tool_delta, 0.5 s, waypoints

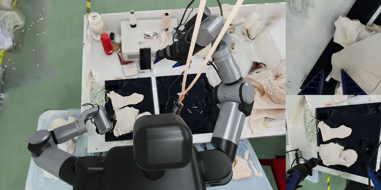R 87 793 497, -49 86 13, 87 48 10, 103. L -222 1179 292, -8 99 12, 79 -1 62, 28. Camera 1214, -1 92 40, 100 2 0

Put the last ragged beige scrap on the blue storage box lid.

R501500500499502499500 L501500496500500500472
